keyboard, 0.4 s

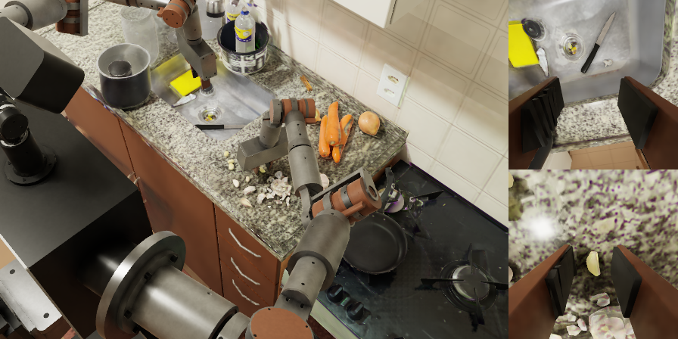R 26 1141 862, -9 98 19, 90 0 44, 30. L -150 1049 1112, 5 100 3, 53 0 -84, 46. Camera 1285, 0 80 60, 100 0 0

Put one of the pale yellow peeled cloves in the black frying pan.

R> d1 f6 x26
